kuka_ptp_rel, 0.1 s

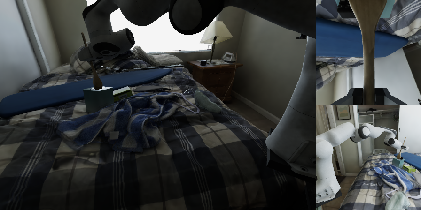R joints 14 68 -17 -50 120 171 127, 890 15 362, 91 14 -40, -9 99 13, 13. Camera 145 504 518, 49 -74 -46, -83 -55 -1

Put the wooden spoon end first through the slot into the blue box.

PTP_REL {A1 0.16, A2 0.40, A3 -0.28, A4 -0.46, A5 3.39, A6 -0.53, A7 -3.13}
GRIP(0.0)
